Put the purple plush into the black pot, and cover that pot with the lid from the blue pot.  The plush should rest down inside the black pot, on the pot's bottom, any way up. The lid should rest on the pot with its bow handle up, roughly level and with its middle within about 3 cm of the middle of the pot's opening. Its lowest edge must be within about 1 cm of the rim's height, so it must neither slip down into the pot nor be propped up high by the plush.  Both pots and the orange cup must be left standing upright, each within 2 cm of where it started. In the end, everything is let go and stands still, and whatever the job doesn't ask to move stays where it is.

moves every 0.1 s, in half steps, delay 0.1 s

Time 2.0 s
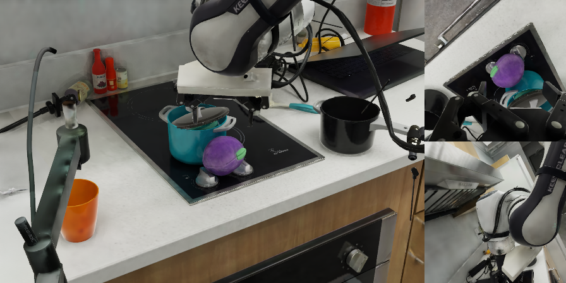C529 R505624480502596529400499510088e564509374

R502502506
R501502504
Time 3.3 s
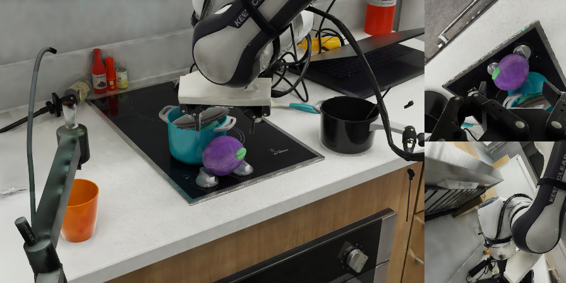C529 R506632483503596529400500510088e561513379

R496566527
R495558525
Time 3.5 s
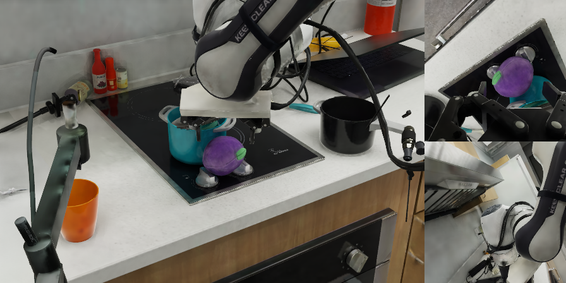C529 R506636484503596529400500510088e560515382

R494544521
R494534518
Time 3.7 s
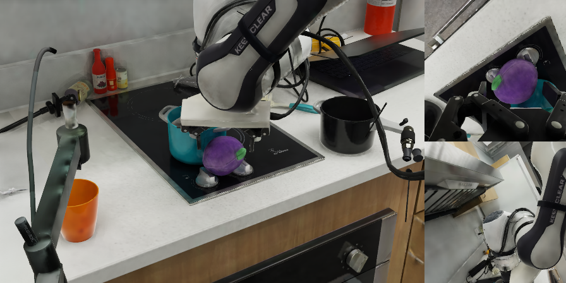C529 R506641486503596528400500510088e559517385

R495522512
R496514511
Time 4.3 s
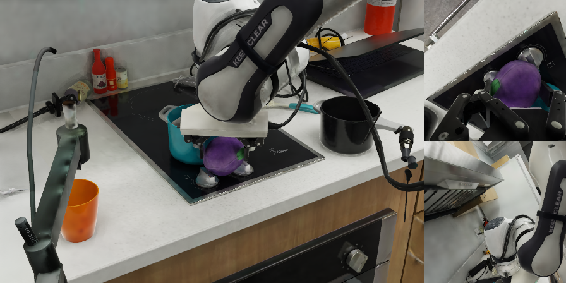C529 R505644487503596529400500510064e558519386

R498500501501500502460
R500500500500500500460
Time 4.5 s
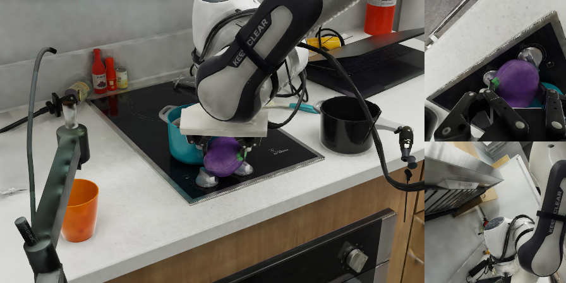C529 R505644487503596529400500510063e558519386

R500500500500500500460
R500500500500500500460
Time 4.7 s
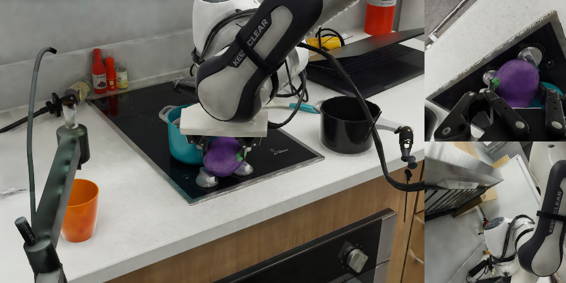C529 R505644487503596529400500510063e558519386

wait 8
R503494495
R507490486
R517472470
R526452454
R549418443497500500490
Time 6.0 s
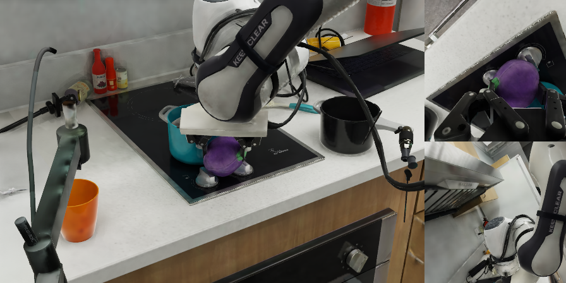C529 R506643487503596529400500510063e559518385

R569390439494500500490
R598380464487500500490
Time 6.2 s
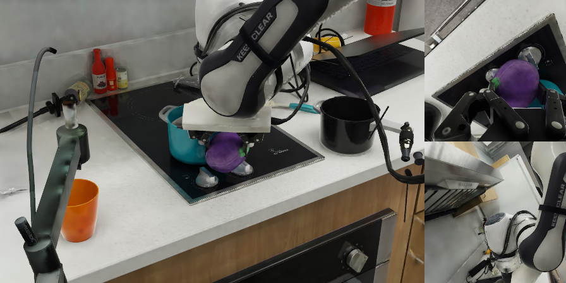C529 R510635485503596529401500511063e562513380

R617384487480498501490
R633414521477496501490
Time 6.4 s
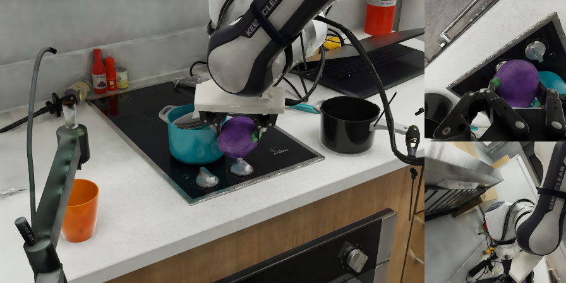C529 R519626486503597526401500512063e566510377

R640446547476496502490
R635474569474494504490
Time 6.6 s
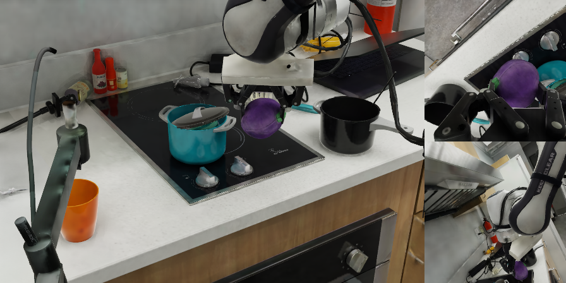C529 R531622490504598521401501512063e570509377

R628490586474494506490
R620500598474494506490
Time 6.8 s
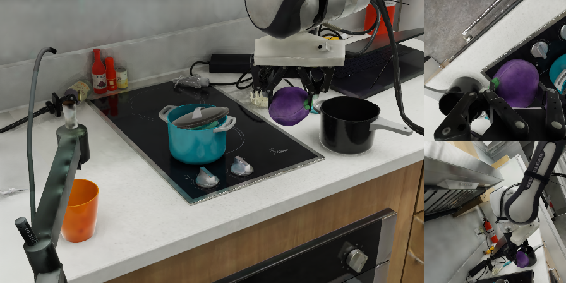C529 R540620495504598517401502512063e572510379

R614506603475494508490
R600506599477494507490
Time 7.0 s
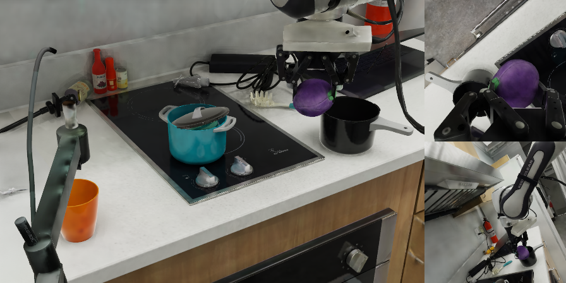C529 R553620504504599511401503513063e575515386

R587506594478494508490
R567504579481494508490
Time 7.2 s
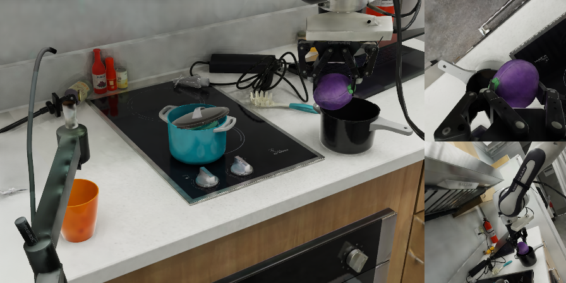C529 R562621510504600506401503512063e577519392

R550502568484494509490
R529500549488494508490
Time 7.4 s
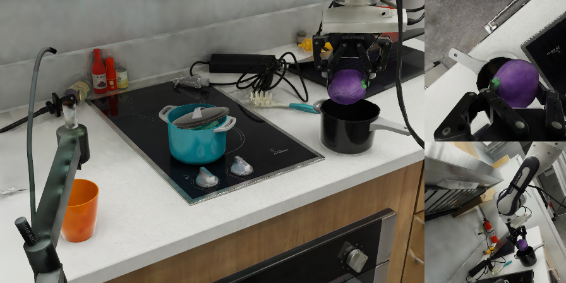C529 R566621514504600504401503512063e578523395

R514498535491494508490
R501498520492494509490
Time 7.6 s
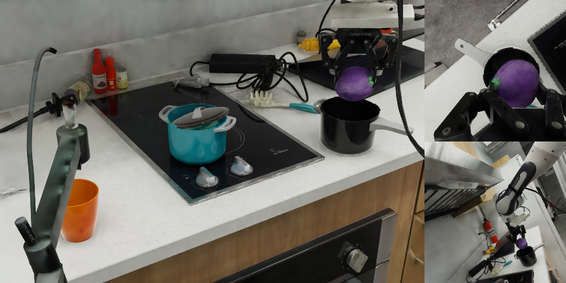C529 R569621517504600502401504512063e579527399

R494496508494494508490
R491496502495494510490
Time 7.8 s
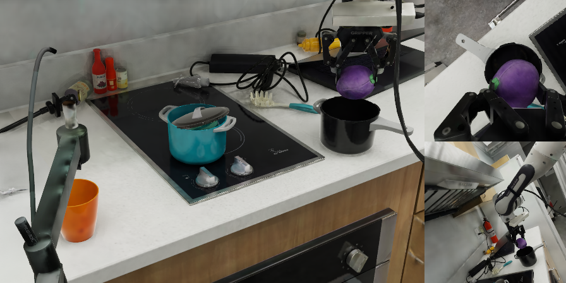C529 R569621519504600502401504512063e579528400

R490496498495496510490
R490496495495496510490
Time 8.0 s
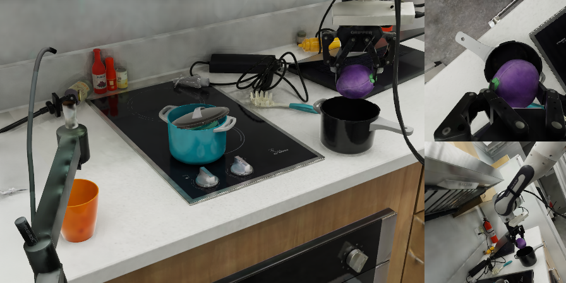C529 R569621519503600502401503512063e579528400

R492496494494496508490
R495496494495496507490
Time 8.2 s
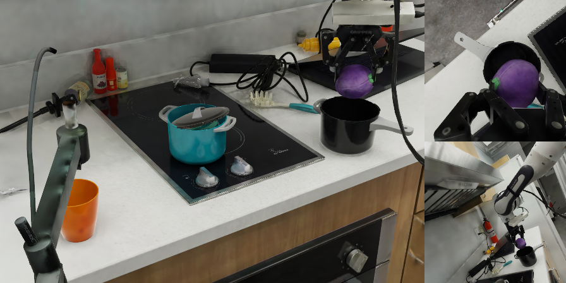C529 R568621518502600501401502511063e579529401

R496498498
hold
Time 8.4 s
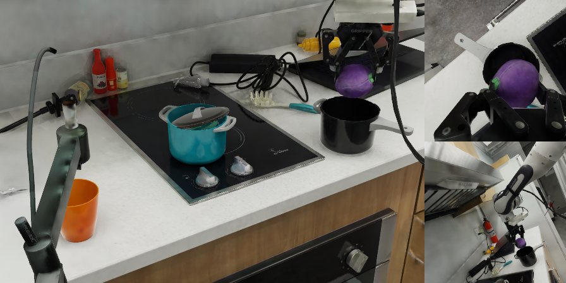C529 R568621518501600500401501510063e579529401

hold
hold
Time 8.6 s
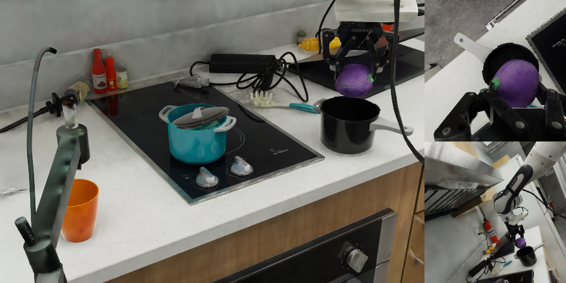C529 R568621518500600499400500510063e579529401

hold
hold
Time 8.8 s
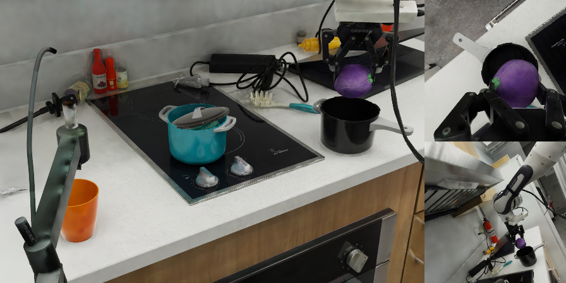C529 R568621518500600499400500510063e579529401

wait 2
R502512496
R500526494
R499558493
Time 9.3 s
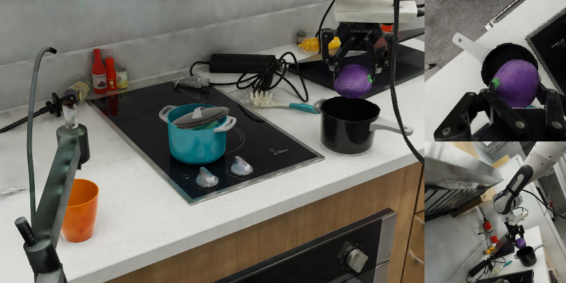C529 R568622518500600499400500510063e579530402

R499584493
R500594494
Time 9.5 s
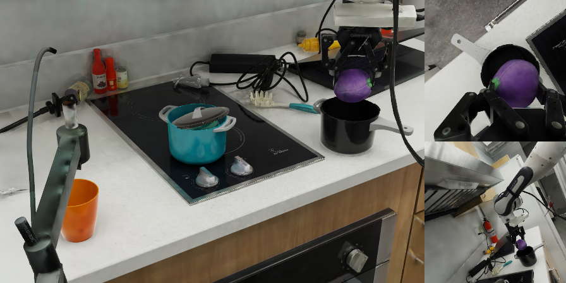C529 R568626518500600498400500510063e579531402

R500594494
R502576496
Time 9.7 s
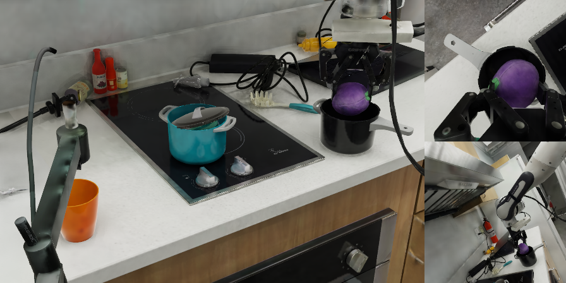C529 R567634517499600498400499510063e579533404

R502560496
R503538497
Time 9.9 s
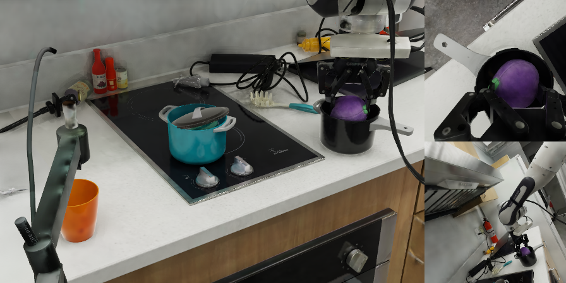C529 R567640517499600498400499510063e579535405

R503524497
R505512496
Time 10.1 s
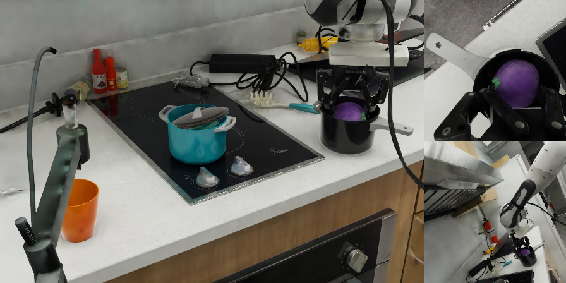C529 R567642517499600498400499510063e579536406

R505506496
R505504496
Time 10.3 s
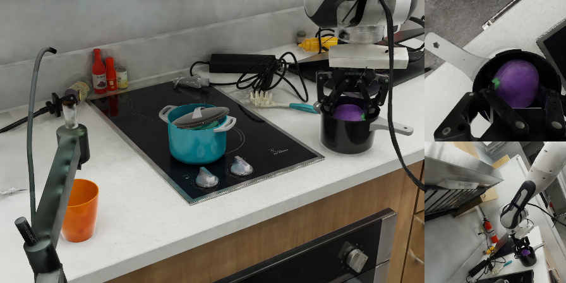C529 R567642518499600498400499510063e579536406

R505504496
R505504496
R505504496
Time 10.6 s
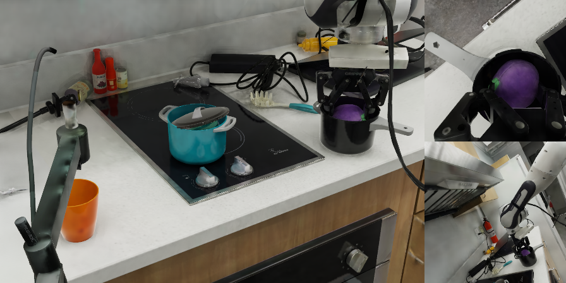C529 R567642518499600498400499510063e579536406

R505502493
R505500493
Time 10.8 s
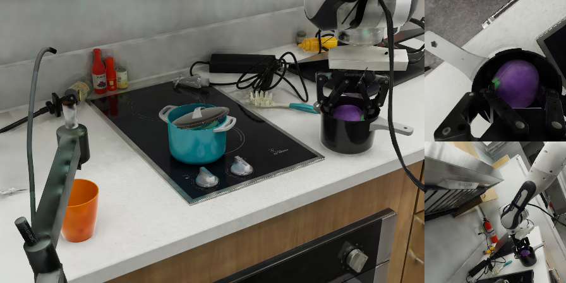C529 R567643518499600499400499510063e579536406

R505494493
R505492493
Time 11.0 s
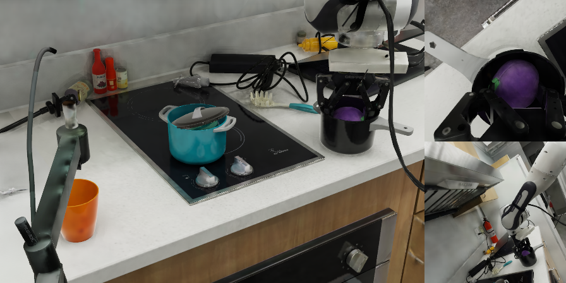C529 R567644518499600499400499510063e579536406

R503490495
R500494497
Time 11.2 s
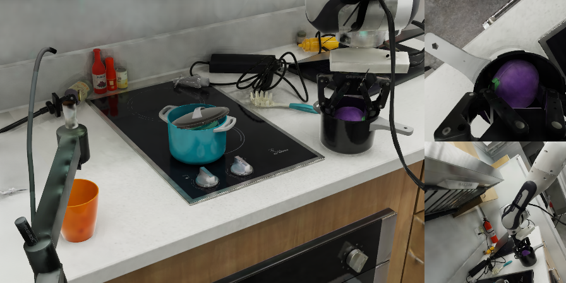C529 R568643517499600499400499510063e579535405

hold
hold
